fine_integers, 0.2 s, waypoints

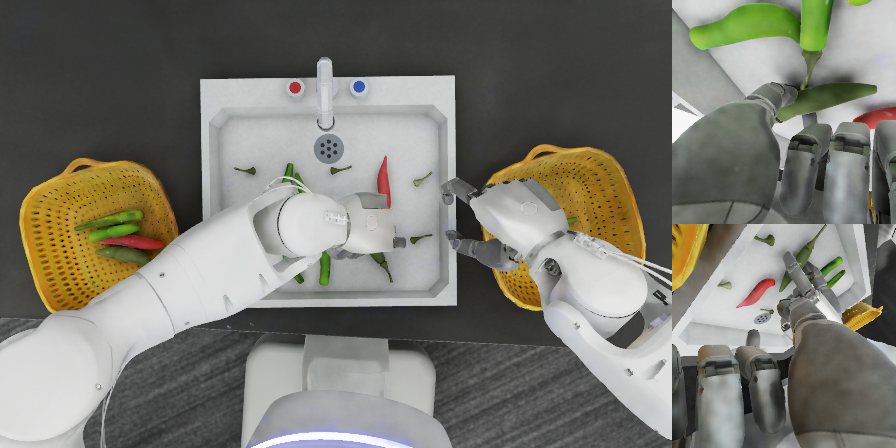R 433 -159 135, -3 38 -93, -100 -8 0, 36, tips -48 -72 198, -45 -114 196, -24 -75 101, -4 -76 95, 16 -83 86. L 384 -56 17, -17 -8 -98, 40 -92 0, 17, tips -42 80 196, -42 105 195, -21 73 101, -1 75 98, 17 80 87. Camera 435 -1 856, -2 1 -100, 1 -100 -1
43341,-15879,13472,-20984,19322,4114,3558,-4784,-7155,19795,-4535,-11392,19602,-2384,-7481,10111,-380,-7642,9498,1636,-8318,8588,38388,-5618,1742,30249,6290,-2897,1660,-4237,8028,19595,-4192,10482,19518,-2099,7327,10128,-61,7529,9760,1688,7974,8669

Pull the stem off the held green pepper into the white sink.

43345,-15889,13468,-21030,19371,4068,3790,-4746,-7251,19764,-4527,-11370,19596,-2384,-7481,10111,-377,-7637,9503,1636,-8318,8588,38494,-5544,2577,30234,6490,-2858,1786,-4237,8028,19595,-4192,10482,19518,-2101,7330,10125,-61,7529,9760,1688,7974,8669
